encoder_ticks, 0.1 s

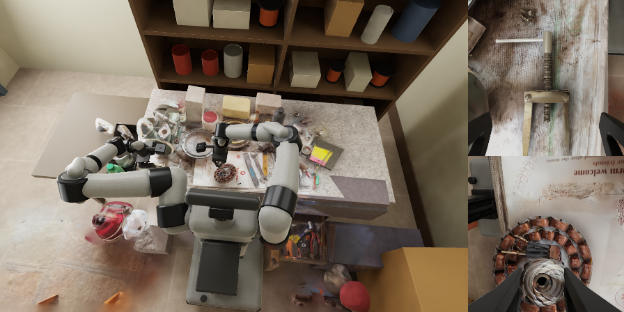R joints -86 6 -95 -85 60 50 -37, 339 65 111, -22 11 -97, 97 -1 -23, 31. L joints -24 107 -42 -117 19 -12 -53, 323 354 122, 2 -37 -93, -100 -1 -2, 82. Camera -199 -32 1178, 48 2 -88, 7 -100 2
1065,2117,967,1078,2731,2621,1623,31,1777,3265,1574,720,2268,1917,1442,82

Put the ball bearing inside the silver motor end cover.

1053,2115,975,1079,2736,2630,1612,0,1777,3265,1574,720,2268,1917,1442,83
